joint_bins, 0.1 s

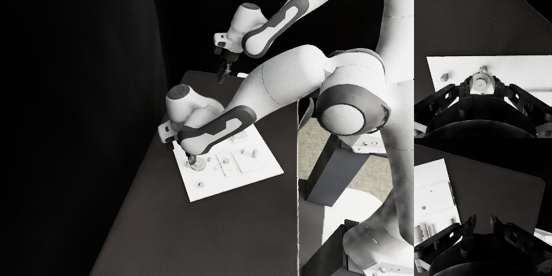R joints -36 19 28 -125 -1 157 -73, 626 -319 148, 29 10 -95, 32 -95 0, 33. L joints -16 36 4 -100 -8 135 -86, 640 94 68, -4 -6 -100, 56 -83 3, 42. Camera 407 676 890, 18 -63 -75, -96 -27 0

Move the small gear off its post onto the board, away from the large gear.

128 128 128 128 128 128 128 97 128 129 129 129 128 129 128 127
